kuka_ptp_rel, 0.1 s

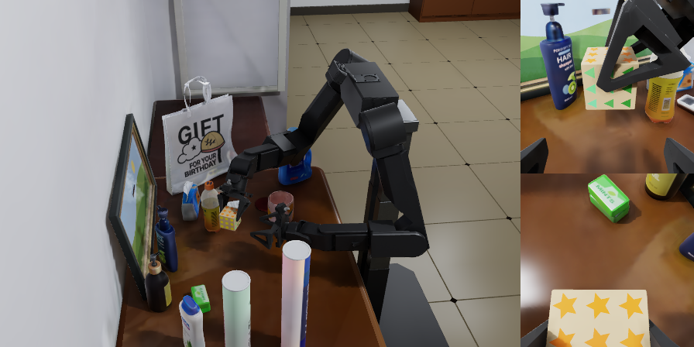R joints -32 1 42 -81 -26 19 66, 451 112 188, 30 56 -78, 88 -47 0, 54. L joints -16 -16 -5 104 12 -18 -2, 361 161 174, 89 -44 -11, -44 -90 -1, 80. Camera 487 1509 1312, -8 -82 -56, -100 10 0

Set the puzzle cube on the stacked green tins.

R: GRIP(13.2)
L: PTP_REL {A1 0.86, A2 0.55, A3 -0.61, A4 -0.64, A5 -0.34, A6 0.23, A7 -0.16}
L: GRIP(81.9)
